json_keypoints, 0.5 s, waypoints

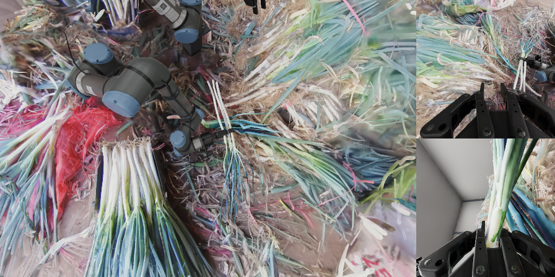R 638 51 199, 33 93 15, -4 17 -98, 21. L 375 329 617, 50 2 -86, 1 -100 -1, 36. Camera 779 -277 1342, -16 17 -97, 62 79 4
{"right": {"points": [598.0, -61.1, 181.4, 638.6, 47.2, 219.4, 637.0, 54.2, 178.6]}, "left": {"points": [314.0, 326.6, 720.8, 375.0, 300.8, 616.8, 374.2, 356.9, 617.6]}}

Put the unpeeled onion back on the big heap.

{"right": {"points": [597.4, -64.1, 208.2, 637.5, 44.2, 246.5, 637.5, 50.8, 206.3]}, "left": {"points": [314.0, 326.7, 720.8, 375.0, 301.0, 616.8, 374.2, 356.6, 617.6]}}
